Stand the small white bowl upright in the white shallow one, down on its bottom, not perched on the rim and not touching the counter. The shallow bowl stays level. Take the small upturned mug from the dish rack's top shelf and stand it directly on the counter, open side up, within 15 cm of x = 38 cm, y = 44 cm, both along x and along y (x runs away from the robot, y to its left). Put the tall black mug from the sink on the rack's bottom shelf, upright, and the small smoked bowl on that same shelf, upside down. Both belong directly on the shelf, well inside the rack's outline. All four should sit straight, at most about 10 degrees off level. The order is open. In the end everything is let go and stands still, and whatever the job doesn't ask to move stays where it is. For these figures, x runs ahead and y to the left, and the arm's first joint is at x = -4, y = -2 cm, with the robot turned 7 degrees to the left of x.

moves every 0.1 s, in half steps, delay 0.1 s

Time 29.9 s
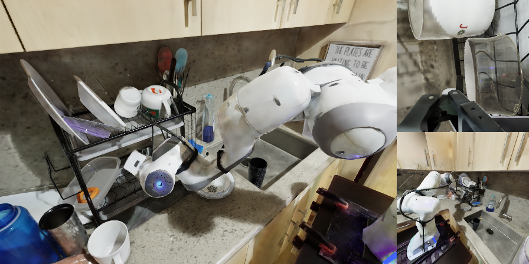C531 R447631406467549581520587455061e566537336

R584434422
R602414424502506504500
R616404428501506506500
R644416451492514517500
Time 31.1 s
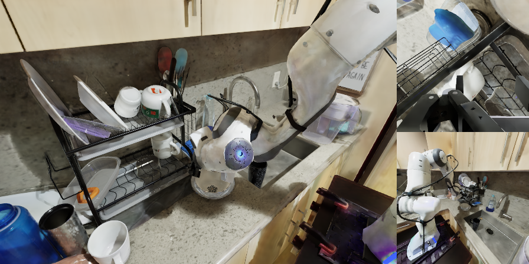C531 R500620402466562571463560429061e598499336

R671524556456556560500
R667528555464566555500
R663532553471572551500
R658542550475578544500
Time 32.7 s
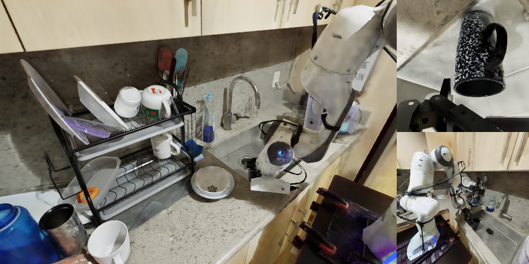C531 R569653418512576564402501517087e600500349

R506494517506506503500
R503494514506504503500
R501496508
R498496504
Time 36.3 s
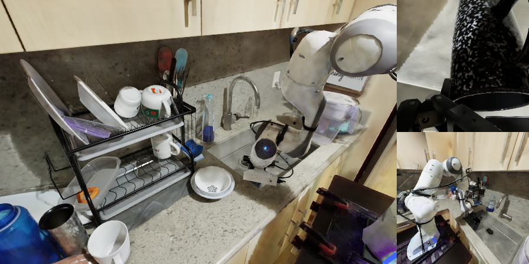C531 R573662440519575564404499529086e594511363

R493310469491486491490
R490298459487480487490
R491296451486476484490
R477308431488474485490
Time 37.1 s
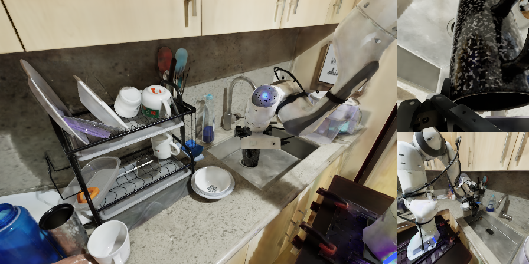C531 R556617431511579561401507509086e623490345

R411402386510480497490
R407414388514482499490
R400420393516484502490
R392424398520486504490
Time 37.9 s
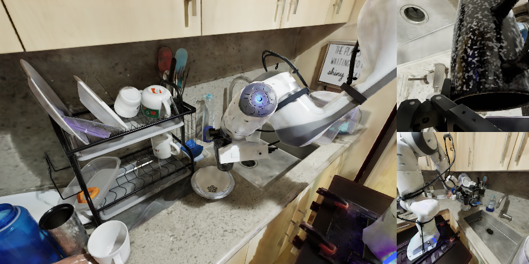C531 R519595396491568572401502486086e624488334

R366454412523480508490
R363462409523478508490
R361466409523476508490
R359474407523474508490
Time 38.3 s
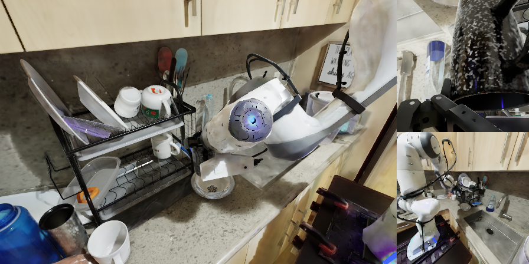C531 R499591381477561576404498472086e616490332

R357480407523472510490
R357486409523472510490
R357488409525470511490
R360488413529472513490
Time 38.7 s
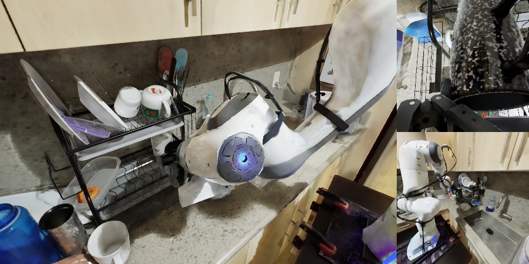C531 R479591366460552575411497455086e605495330

R362486415533474515490e411554487
R383484430537482516490e417554483
R399482441536488518490
R433482467527494515490
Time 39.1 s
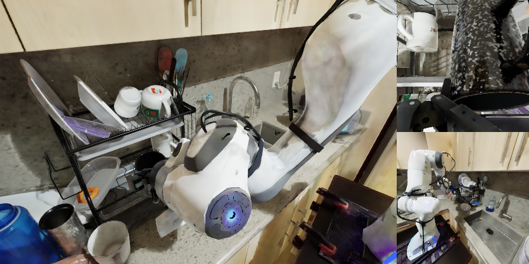C531 R462592354447538576418499443086e594501329

R461480484517500510490
R480474496512502505490
R492468499510504505490
R496466498510502505490
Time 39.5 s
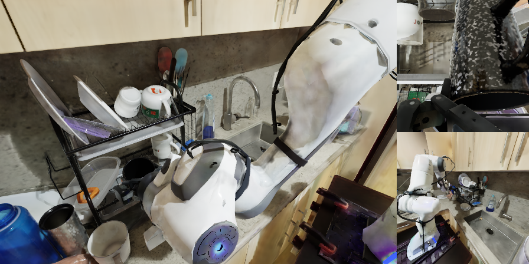C531 R457594353445533576419499441086e589505328

R498468498508502503490
R500476496506502503490
R502482496
R504490498
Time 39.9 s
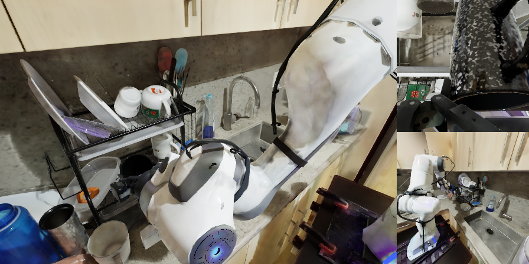C531 R456590352445530578418499442086e589505327

R504496502
R506498505
R506498505
R504498502
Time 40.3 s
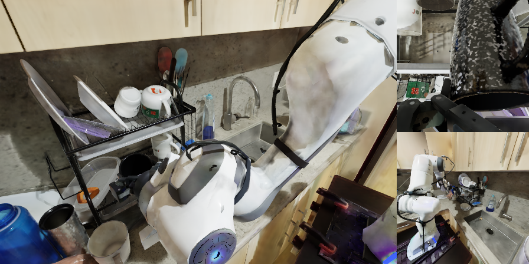C531 R456590352445529578418499442086e589505327

R504498500
R504500498
R504502498
R504504498
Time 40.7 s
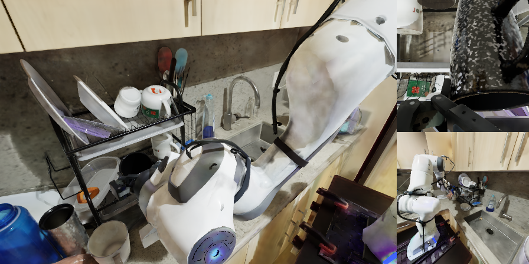C531 R456589352445529578418499443086e589505327

R504504498
R504504500
R494514517502498500490
R482524534506494505490
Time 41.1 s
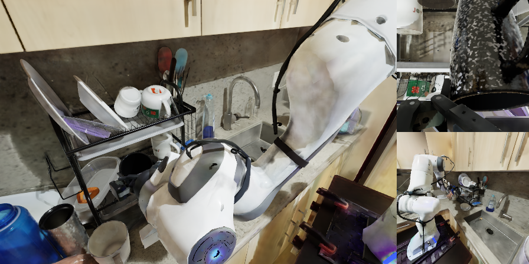C531 R456589353445529578418500443086e589505327

R466538557509492509490
R450552571513488513490
R440564578509488515490
R431570579507488515490
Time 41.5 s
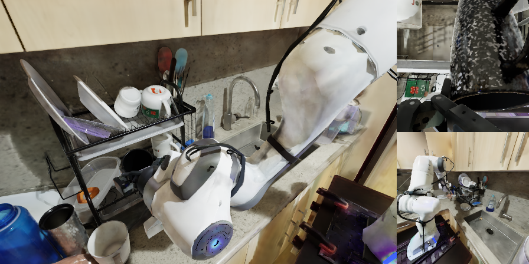C531 R455592361442523578420502440086e587507328

R426564571497492510490
R423556562491494505490
R424548552488496501490
R425544549486496499490
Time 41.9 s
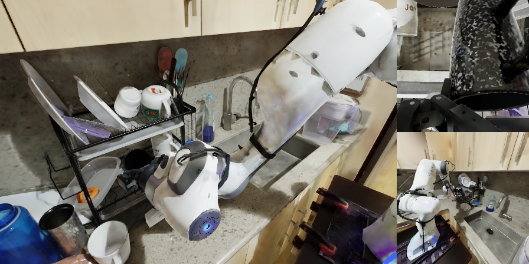C531 R449600372440522577422501438086e582512332

R427544547483496492490
R431546549481496488490
R435544548474498483490
R439542546468500479490
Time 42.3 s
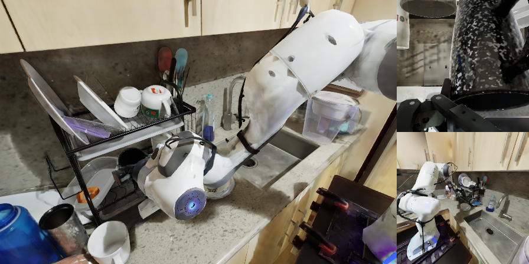C531 R442604379440532573422500437086e578517337

R441540542464500478490
R442536538464500476490
R446536533468498481490
R451536527472498483490
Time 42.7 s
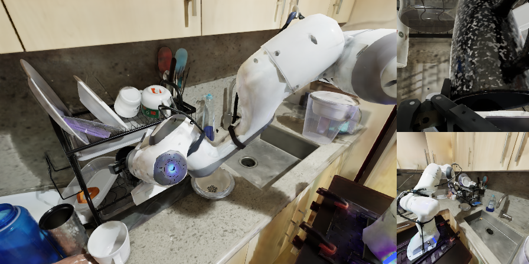C531 R438606384446549568422500438086e576520343

R460534518479498490490
R467530511486500497490
R473526507492500499490
R477524504494500501490
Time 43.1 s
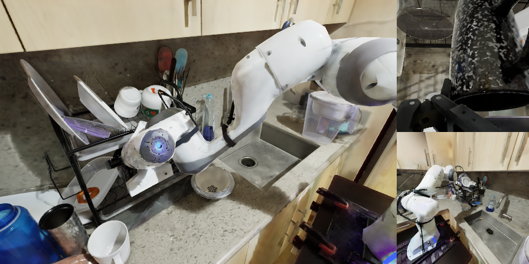C531 R435608387449558563422500437086e575524347

R481522504494500501514
R483522506494500501500
R485520509494502501500
R489516507
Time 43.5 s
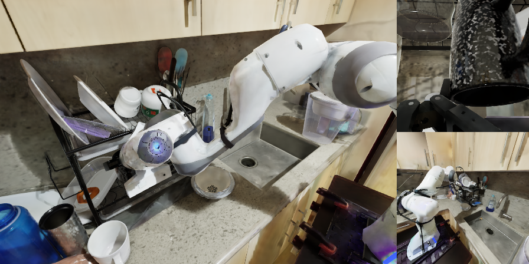C531 R433608387448558563422499437088e574526348

R496518502
R500520496
R505516494
R505508494
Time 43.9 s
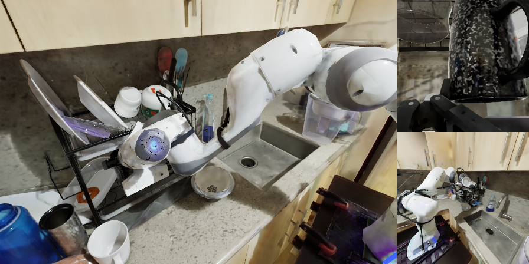C531 R432610388449559562422498438088e573528349

R504500498
R504496498
R504496500
R504496500
R504496500
R504496500
R504496500
R504496500
R504496500
R504496500
R513482489
R522470478
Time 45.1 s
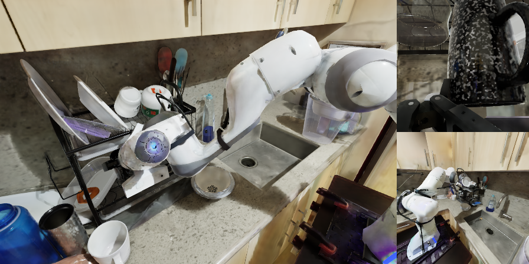C531 R432611387449560562422497438088e573528349

R538456460
R554446443
R579446420
R600452404
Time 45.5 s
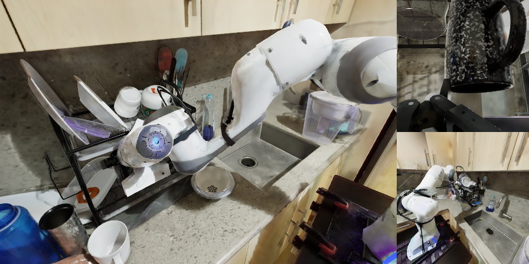C531 R434604382447559561423497436088e576522347

R611464403481508504500
R614472407463512508500
R593476441442516514500
R571480471428516519500
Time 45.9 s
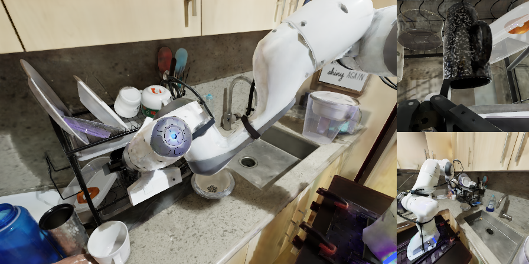C531 R444599367446565554423489437088e585511343

R559470498421514528500
R555462508420512534500
R560450506423512540500
R564442501425514543500
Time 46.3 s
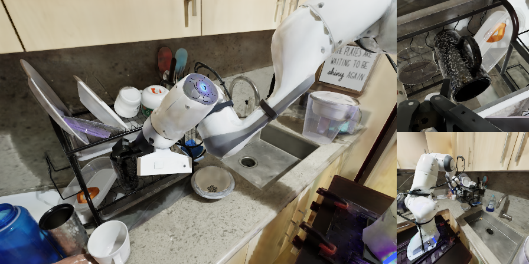C531 R451591367436572526426450455088e596503349

R562440498427524541500
R559440498426534539500
R548444499428546533500
R538448502429552529500
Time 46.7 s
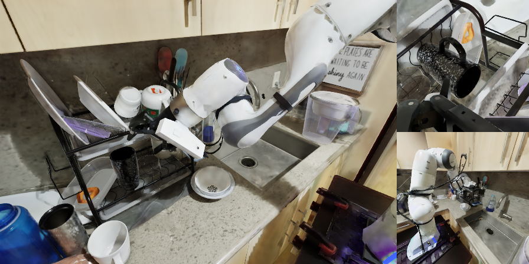C531 R457581369422562510437423487088e604499351

R531450507431556527500
R527450513431560527500
R528448525433562527500
R529448531433562527500
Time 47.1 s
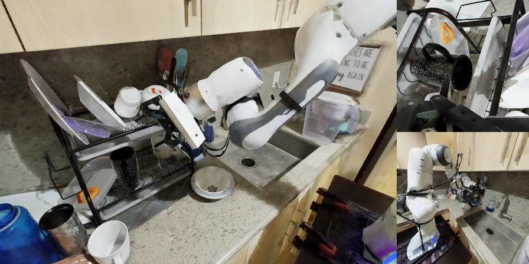C531 R460574373416554512450417525088e606496346

R531448545437562528500
R534450556439564528500
R534450564441564530500
R531450566445560530500
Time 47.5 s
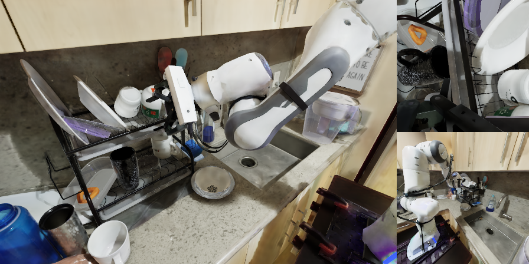C531 R463564384415545526479424562088e608494339

R526460555453550525500
R519466546462540520500
R506480521474524513500
R492488499485510507500
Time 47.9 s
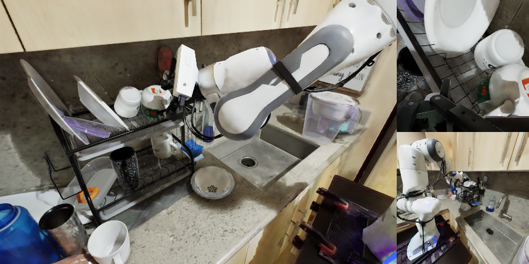C531 R470557396418540541511441580088e610493336

R485494486494502503500
R482498484
R482498482
R480498482
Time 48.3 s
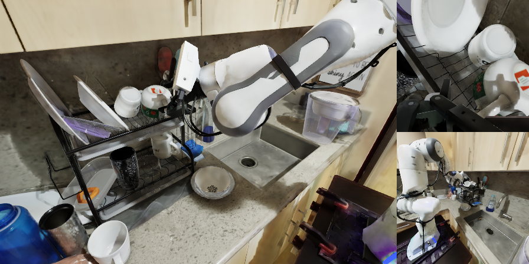C531 R470556396419540542513442581088e610493335

R481498486
R485500490
R488504499
R492508501
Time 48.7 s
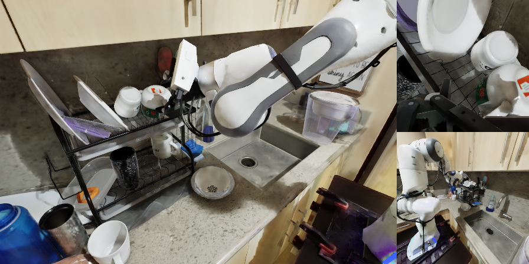C531 R469555394418539541513443581088e610493335

R496508504
R498506502
hold
hold
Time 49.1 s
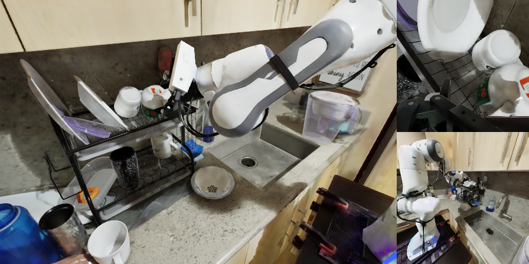C531 R468556395418540541512443581088e609493335

hold
hold
R486500515498502504500
R471502529499502506500
R450504551499504510500
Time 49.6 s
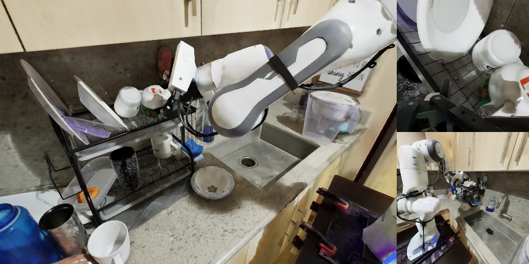C531 R467556395418540541514444582088e607494335

R435510568501506514500
R424512577502506516500
R416512576504506519500
R412512571505502515500
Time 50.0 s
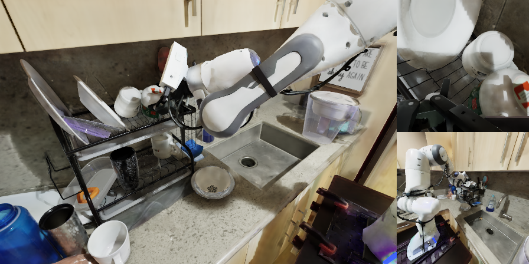C531 R460557404418537543518445582088e601498338

R411510565507500511500
R412510557508496501500
R414512549509492491500
R417514540501492486500
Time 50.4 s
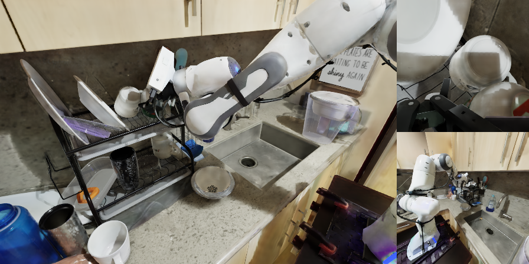C531 R448560414418535544519443580088e590506344

R424514536498494484500
R432516533493498485500
R439518528491500489500
R449520525493500493500
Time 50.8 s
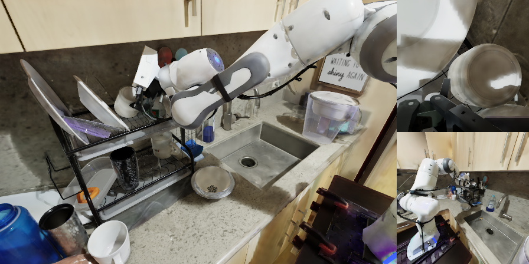C531 R439562418420544541512444582088e585512346

R457520524492502495500
R472518521
R480512516
R489506511
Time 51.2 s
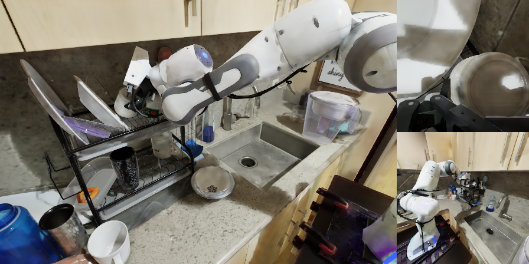C531 R435564420422547540511446584088e582515348

R493504509
R497504508
R499506508
R499506508500500500460
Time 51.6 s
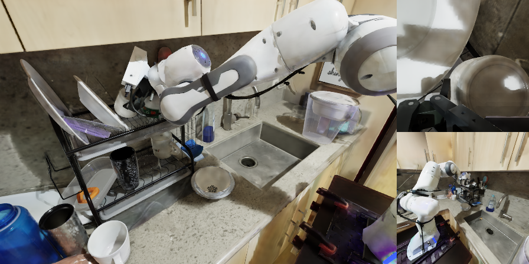C531 R434564421422547541511447584088e581516348

R500504504500500500460
R498502500500500500460
R498502500500500500460
R496490496505498507460
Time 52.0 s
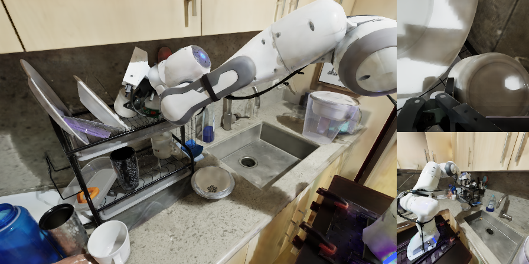C531 R434565422422547541512447584080e581517348

R497480492513498511460
R495464487520496520490
R496450483527496529490
R500442476533494530490
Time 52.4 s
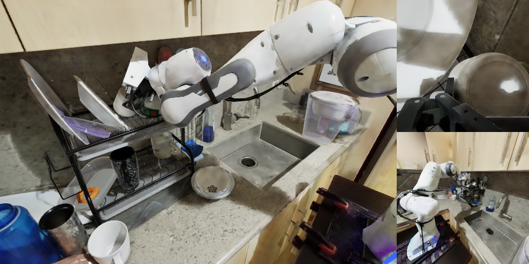C531 R433562421419540543514443581080e580518348

R507440469537492528490
R521446454549480511490e515480495
R532452443563472494490e530462497
R549458431566468481490
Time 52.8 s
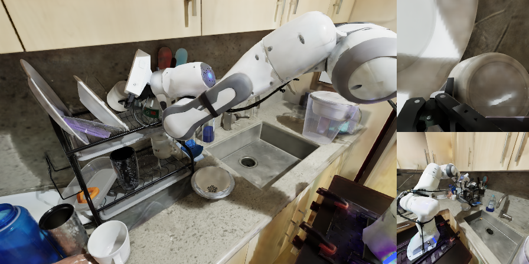C531 R432557416413524542513429569080e579518348

R567460418565468475490
R591460399551472473490
R609462383537476474490
R626464370532474467490
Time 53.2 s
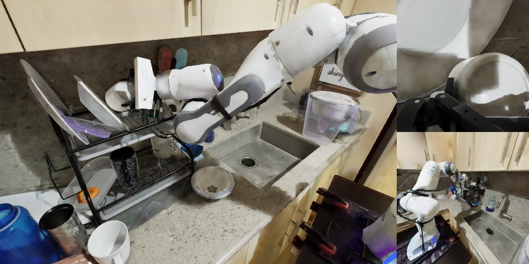C531 R436555406410525536495413548080e585512346

R639464364532472459490
R644464374536470445490
R644460386541468438490
R639458398541468436490
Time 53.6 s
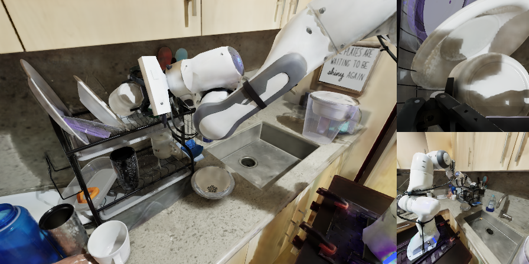C531 R446552391412537529473410534080e597500340

R630460409541466438490
R628474407543470434490
R625488400547470431490
R620522392549484433490
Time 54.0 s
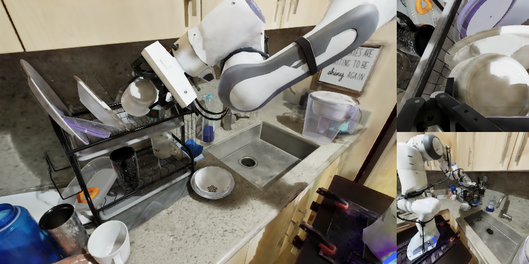C531 R462548377428563528436423507080e617490335

R614550387549498437490
R597590397548512447490
R580620408545520454490
R560640424545516452490
